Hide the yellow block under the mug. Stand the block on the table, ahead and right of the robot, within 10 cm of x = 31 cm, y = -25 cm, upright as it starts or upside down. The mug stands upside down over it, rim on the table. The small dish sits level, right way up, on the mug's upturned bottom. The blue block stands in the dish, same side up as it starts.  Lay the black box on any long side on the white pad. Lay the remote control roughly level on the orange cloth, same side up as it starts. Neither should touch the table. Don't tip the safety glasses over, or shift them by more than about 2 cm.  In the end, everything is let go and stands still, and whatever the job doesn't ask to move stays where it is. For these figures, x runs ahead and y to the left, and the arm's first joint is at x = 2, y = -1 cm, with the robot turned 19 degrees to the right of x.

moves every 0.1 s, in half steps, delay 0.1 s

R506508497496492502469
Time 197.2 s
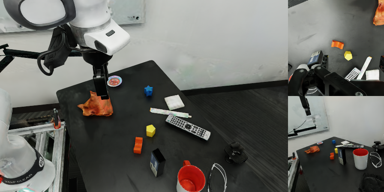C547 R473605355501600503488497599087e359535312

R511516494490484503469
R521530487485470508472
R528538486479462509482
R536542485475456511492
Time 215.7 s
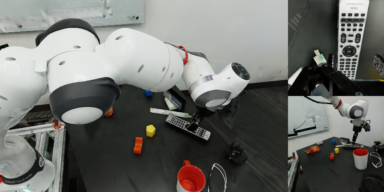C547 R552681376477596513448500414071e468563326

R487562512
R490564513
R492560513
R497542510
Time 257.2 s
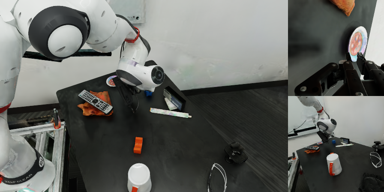C547 R472683441452568556457426552016e447548353

hold
hold
hold
hold
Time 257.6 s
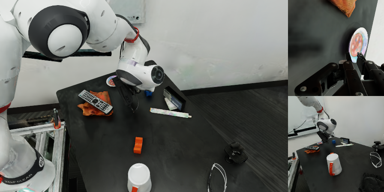C547 R472683441452568555456427552016e447548353

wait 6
R487514512
R477528523
R470540532
R469552540
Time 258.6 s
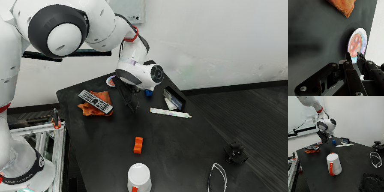C547 R470683441452568555456427552016e447548354

R477552539
R486546536502506500500
R498534533504506498500
R504524530506506497500
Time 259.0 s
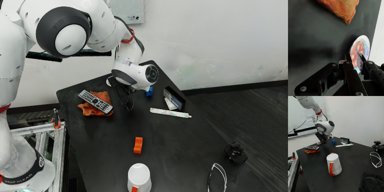C547 R465688444451569553456428553016e447550356

R507518525506504497500
R507516523506504497500
R509518521506504497500
R507520519506504497500
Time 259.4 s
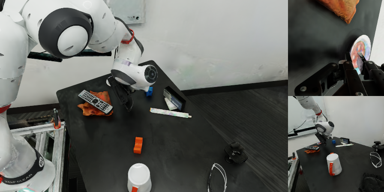C547 R465689445451569554456427553016e448551357

R507520519506504497495
R509520519506502497495
R509520519506502497500
R509520519506502497500
R508518515
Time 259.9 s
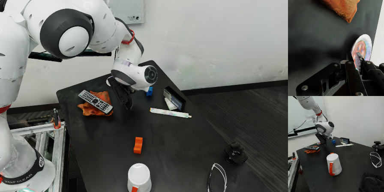C547 R465690446451569554456427553011e448552357

R505514509
R505508507502502498488
R505504505502502498488
R502504504502502498491
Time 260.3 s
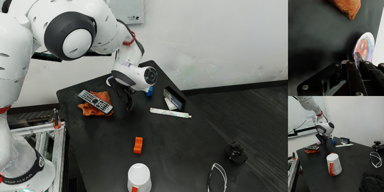C547 R466691447452569555456427553007e449553358

R502504502502500500494
R507488495502500500494
R513470488502500500494
R526454470
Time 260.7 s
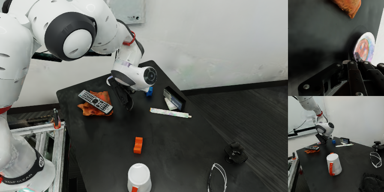C547 R466691447453568556456427552005e449553358

R536440453
R528440452
R516448454
R503458457496496502494
